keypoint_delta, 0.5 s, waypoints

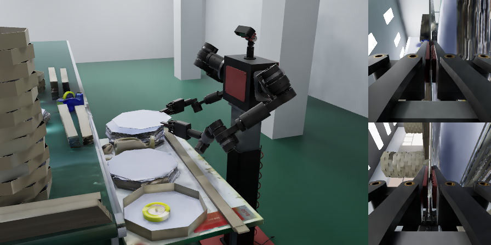R -154 741 2242, -64 1 -77, 0 100 1, 5. L -132 741 2011, -73 1 68, 1 100 -1, 2. Camera 921, 0 34 94, 100 0 0

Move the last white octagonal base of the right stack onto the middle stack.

R496500489502502498502493498 L499499488501496501501505501
